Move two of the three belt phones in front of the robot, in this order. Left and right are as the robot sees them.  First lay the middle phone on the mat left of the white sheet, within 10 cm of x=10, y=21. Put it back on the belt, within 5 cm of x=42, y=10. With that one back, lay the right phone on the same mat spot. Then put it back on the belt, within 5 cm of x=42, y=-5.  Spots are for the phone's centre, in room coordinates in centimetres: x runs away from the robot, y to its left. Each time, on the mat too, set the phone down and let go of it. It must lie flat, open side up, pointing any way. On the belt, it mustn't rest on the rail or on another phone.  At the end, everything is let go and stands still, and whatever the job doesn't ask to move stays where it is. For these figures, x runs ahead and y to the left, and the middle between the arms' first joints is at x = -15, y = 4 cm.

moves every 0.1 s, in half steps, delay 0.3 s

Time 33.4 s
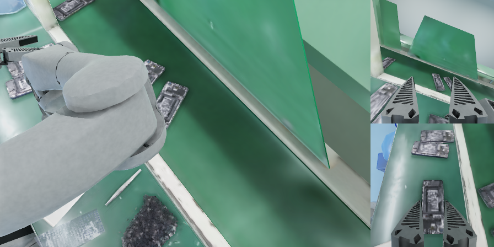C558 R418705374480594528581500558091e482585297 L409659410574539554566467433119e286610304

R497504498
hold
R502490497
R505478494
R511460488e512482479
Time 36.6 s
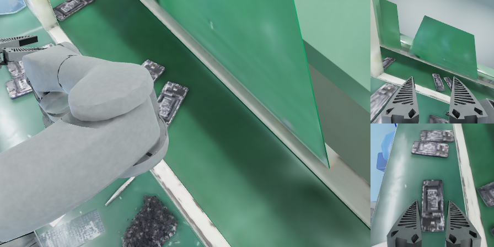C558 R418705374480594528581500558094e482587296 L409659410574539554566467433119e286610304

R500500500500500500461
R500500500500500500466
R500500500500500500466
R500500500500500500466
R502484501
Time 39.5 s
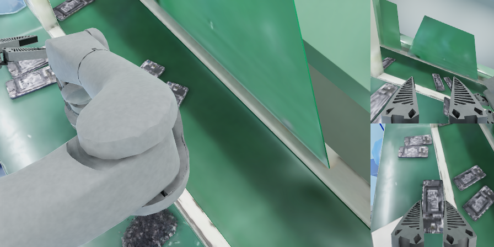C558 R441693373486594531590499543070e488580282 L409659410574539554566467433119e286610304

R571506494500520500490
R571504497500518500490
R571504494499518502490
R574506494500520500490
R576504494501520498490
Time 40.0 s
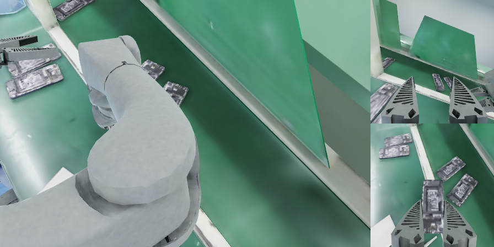C558 R458692372491594533596500528070e490582274 L409659410574539554566467433119e286610304

R574504494500518500490
R571504494500518500490e500516483
R574504494498520499490e499518484
R573512491498520499490
R570512492500518500490
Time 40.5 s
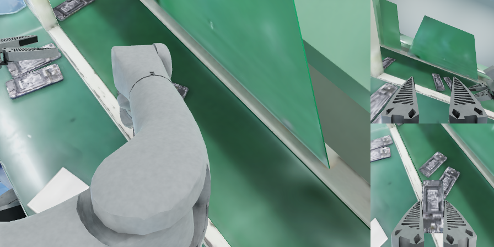C558 R475692372495594535599500513070e490583269 L409659410574539554566467433119e286610304

R569512493500518500490
R570516496500518500490
R566524498500518500490
R561530497500518500490
R551544498499516502490
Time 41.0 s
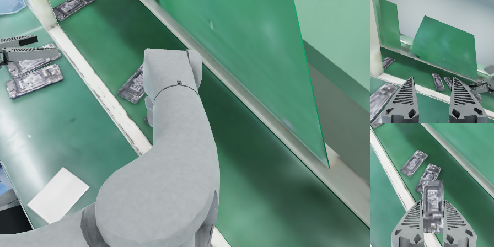C558 R494694370502594534600499497070e490586267 L409659410574539554566467433119e286610304

R542556496499516502490e493546507
R524556495500508500490e492546504
R510556490
R501540496
R500528497
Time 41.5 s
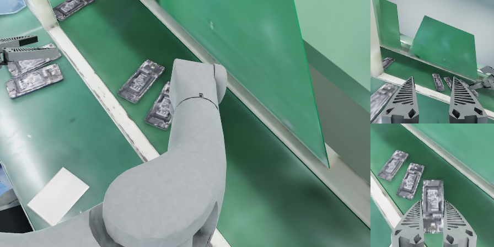C558 R506702370506594534599499484070e489591268 L409659410574539554566467433119e286610304

R498516499500500500525
R500512497500500500525
R500508497498500499523
R501508496498500499505
R501508496
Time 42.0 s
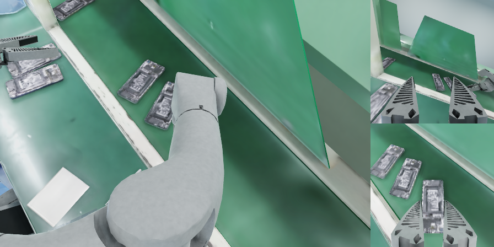C558 R506707370506594535599500484090e488595268 L409659410574539554566467433119e286610304

R498508496
R498508496
R497492493
R500478490
R500454483
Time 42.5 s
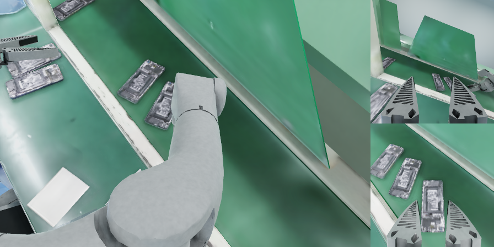C558 R506708370506594534599500484094e488594268 L409659410574539554566467433119e286610304

R501438481
R503430482
R503428482
R504428481
R504428481e501482471
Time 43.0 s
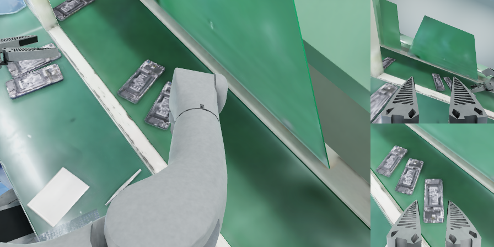C558 R505698365506594533599500484094e489590263 L409659410574539554566467433119e286610304

R503442485e501490478
R499466482
R499480492
R503484502
R502492501
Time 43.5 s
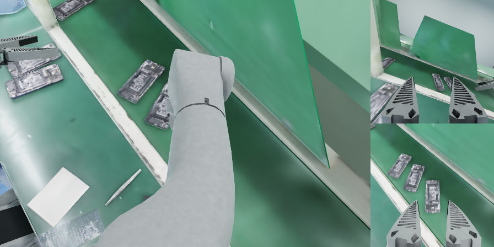C558 R504685360506594533599500484094e490586258 L409659410574539554566467433119e286610304

R502492501
R500492503
R500494503
hold
hold
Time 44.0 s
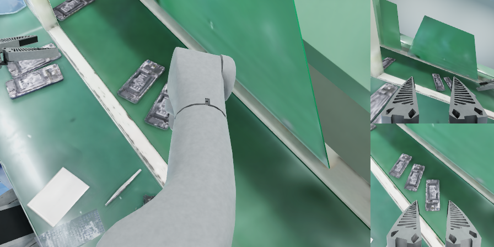C558 R505684360506594534599499484094e490585257 L409659410574539554566467433119e286610304

hold
hold
hold
hold
hold
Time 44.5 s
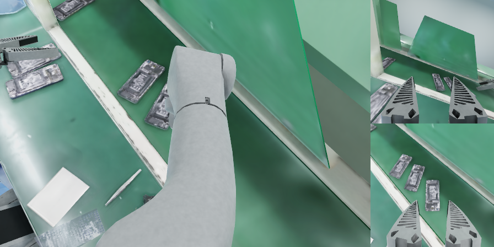C558 R505683361506594534599499484094e490585257 L409659410574539554566467433119e286610304

hold
hold
hold
hold
hold
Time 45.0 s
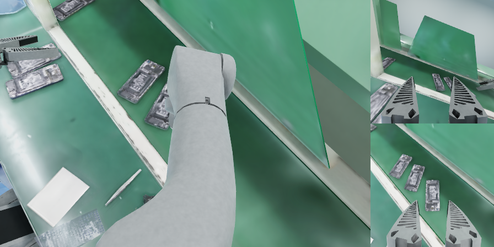C558 R505683361506594534599499484094e490585257 L409659410574539554566467433119e286610304

hold
hold
hold
hold
hold
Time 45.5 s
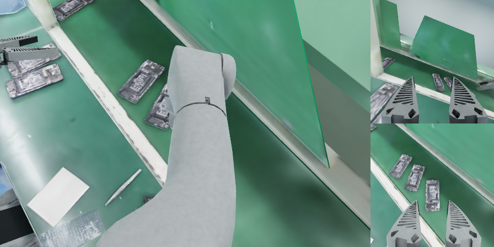C558 R505683361506594534599499484094e490585257 L409659410574539554566467433119e286610304

done
